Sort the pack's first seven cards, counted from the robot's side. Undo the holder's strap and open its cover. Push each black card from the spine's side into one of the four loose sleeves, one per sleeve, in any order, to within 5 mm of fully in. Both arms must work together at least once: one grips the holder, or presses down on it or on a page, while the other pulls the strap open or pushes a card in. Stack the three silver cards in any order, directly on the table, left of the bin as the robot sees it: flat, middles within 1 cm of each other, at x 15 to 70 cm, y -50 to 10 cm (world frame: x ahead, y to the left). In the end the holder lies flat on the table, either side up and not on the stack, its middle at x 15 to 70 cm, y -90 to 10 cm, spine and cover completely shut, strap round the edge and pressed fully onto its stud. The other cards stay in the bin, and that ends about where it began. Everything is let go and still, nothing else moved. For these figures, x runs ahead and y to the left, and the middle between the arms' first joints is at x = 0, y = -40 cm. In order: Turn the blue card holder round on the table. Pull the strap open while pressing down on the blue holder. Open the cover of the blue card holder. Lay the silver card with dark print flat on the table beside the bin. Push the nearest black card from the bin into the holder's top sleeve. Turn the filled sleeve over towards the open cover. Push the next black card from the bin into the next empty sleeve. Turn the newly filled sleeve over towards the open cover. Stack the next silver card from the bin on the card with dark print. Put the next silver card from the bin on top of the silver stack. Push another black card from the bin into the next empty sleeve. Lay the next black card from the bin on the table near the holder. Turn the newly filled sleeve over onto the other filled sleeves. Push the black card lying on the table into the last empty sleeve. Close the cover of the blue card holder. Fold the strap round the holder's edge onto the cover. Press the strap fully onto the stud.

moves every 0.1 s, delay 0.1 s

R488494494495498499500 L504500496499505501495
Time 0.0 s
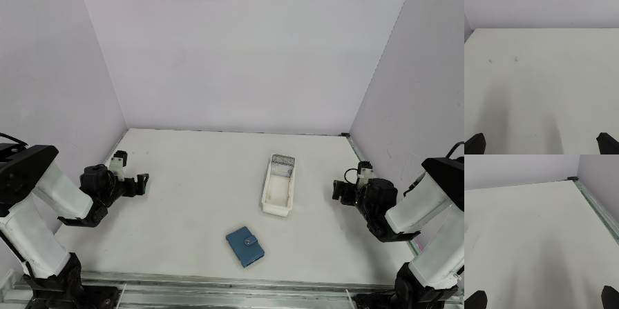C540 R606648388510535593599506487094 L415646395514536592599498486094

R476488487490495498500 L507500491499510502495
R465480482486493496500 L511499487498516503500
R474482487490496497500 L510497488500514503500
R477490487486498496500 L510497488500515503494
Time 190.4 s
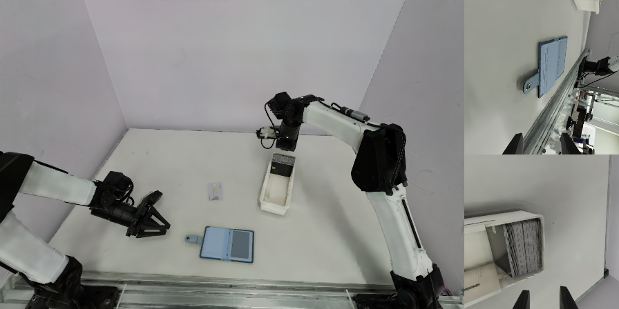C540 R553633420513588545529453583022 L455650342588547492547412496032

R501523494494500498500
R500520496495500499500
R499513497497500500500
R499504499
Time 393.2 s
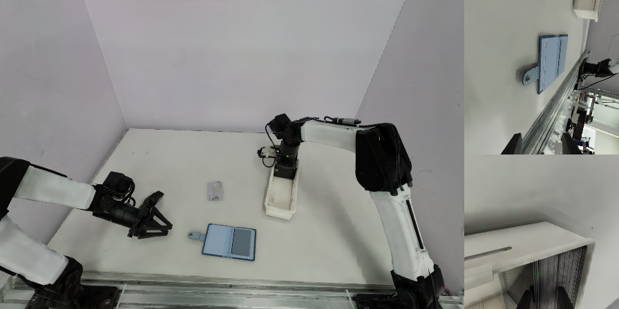C540 R555652416513591541525458587014 L456650342588548493548412496034

R501494500500500500494
R501494500501500500489
R501495500500500500493
R501496500
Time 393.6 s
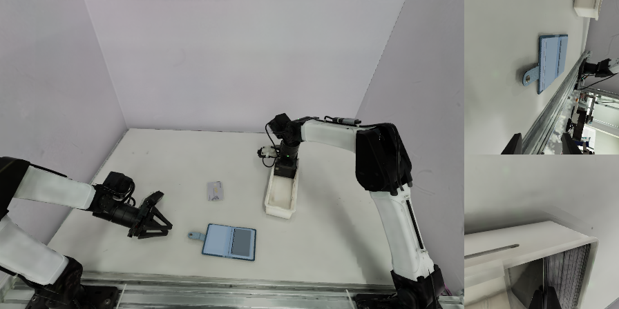C540 R555652416513591540524458587001 L456650342588548493548412496034

R501495500
R501496499
R501497499
R501497499
R501497499
R501497499
R501497499
R501497499
R501497500
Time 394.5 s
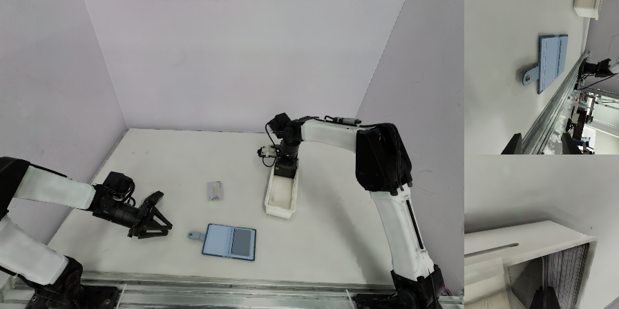C540 R555651416513591540524458587001 L456650342588548493548412496034

R501497500
R501497500
R500497500
R500498500
R500498500
R500498501
R500498500
R500498500
R500498500
R500498500
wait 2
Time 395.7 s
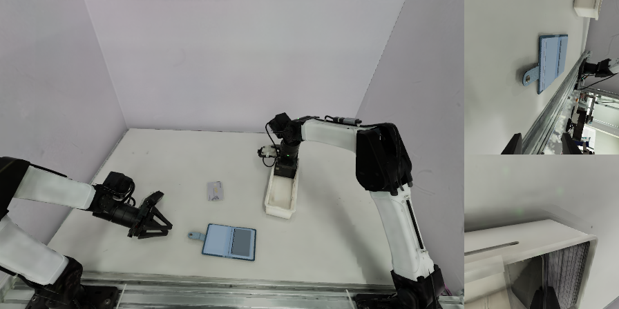C540 R555651416513591540524458587001 L456650342588548493548412496034

hold
hold
hold
hold
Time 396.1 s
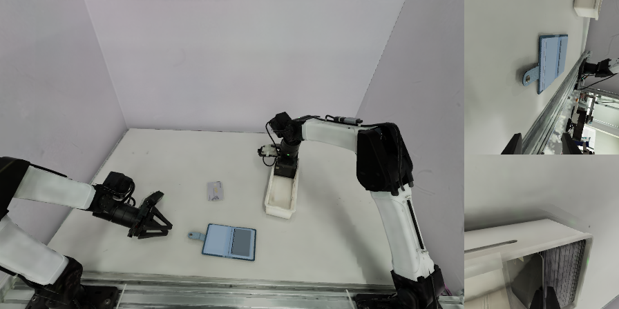C540 R555650416513591541524457587001 L456650342588548493548412496034

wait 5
R500500498493500502499
R499498496487500504499
R498495494483500505499
R497502491479500505499
R498518484480499502499
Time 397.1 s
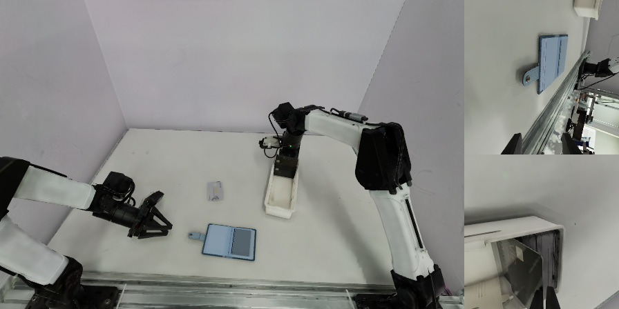C540 R556642420508593536528464589001 L456650342588548493548412496034

R497526480482499500499
R497526480486499500499
R497522486490499499499
R496520491492499500499
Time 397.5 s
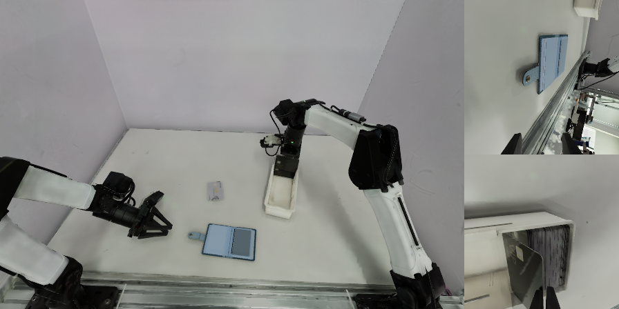C540 R556643417507596528528471592001 L456650342588548493548412496034

R496519492493499499499
R496518492493499499499
R497513493495500500499
R500506494497500500499
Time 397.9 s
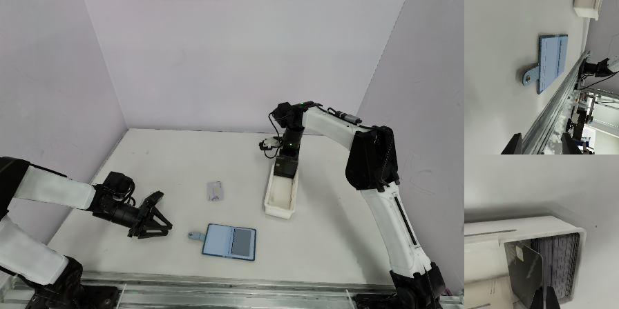C540 R555648416507597524527475593001 L456650342588548493548412496034

R501501495
R501500496
R500500496
R501500496
R501500497
R501500497
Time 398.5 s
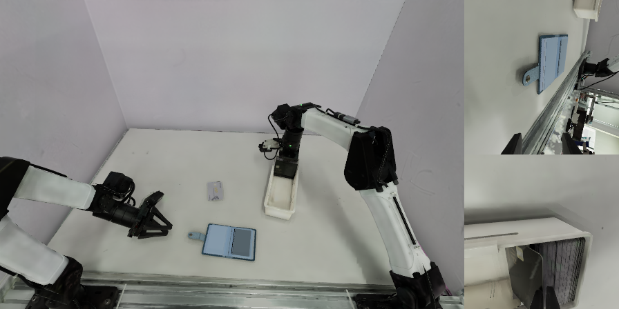C540 R555649416507597523527476593001 L456650342588548493548412496034

R500498498
R500497500
R500495502
R500495502
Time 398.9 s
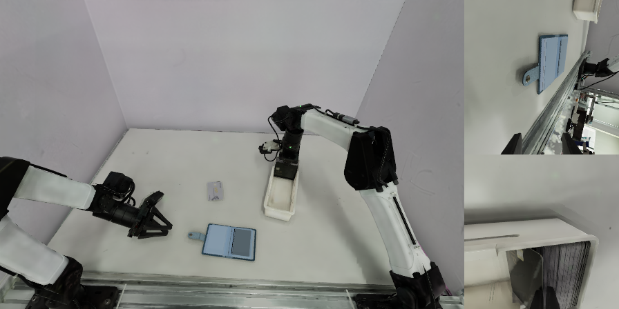C540 R556650415507597521527477594001 L456650342588548493548412496034

R500495502
R500495502
R500495502
R500495502
R500495502
R500495502
R500493503503500499500
R501491505504500499500
R501488506506500498500
R501485506508500498500
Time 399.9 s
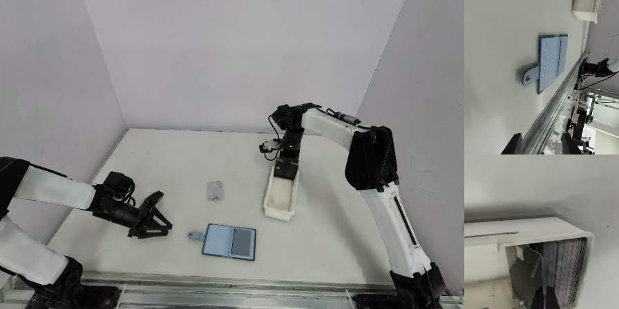C540 R556647414507597523527476593001 L456650342588548493548412496034

R501478505511500496500
R500472506514500495500
R499462504516500494500
R498456502517500494500
